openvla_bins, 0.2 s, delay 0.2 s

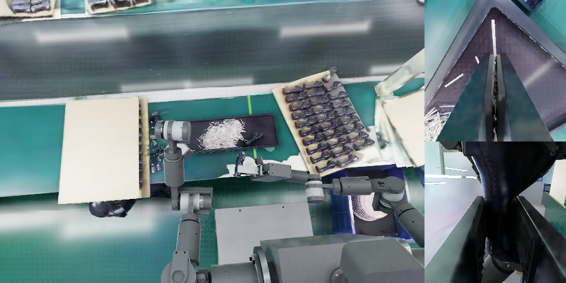R 97 100 955, -96 -13 -25, -28 24 93, 17. L -133 18 1137, 9 18 98, -68 -71 19, 0. Camera 1139, 0 -27 -96

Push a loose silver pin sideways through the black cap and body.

128 128 128 128 128 128 0 128 127 127 134 142 202 0
